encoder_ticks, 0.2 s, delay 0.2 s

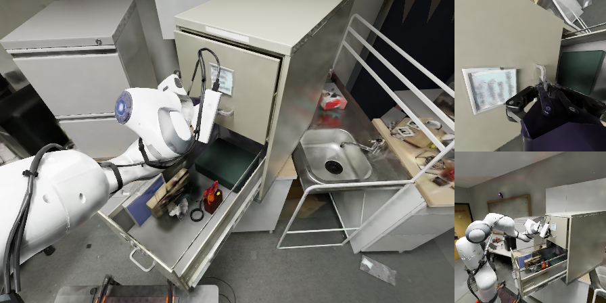R joints -11 -10 -17 -125 -52 167 -39, 601 -302 537, 66 -51 -55, -46 29 -84, 12. Camera 8 -340 1006, 66 1 -75, 0 -100 0
1919,1929,1858,628,1457,3952,1607,12

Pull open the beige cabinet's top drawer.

1902,1722,1905,445,1408,3889,1651,0
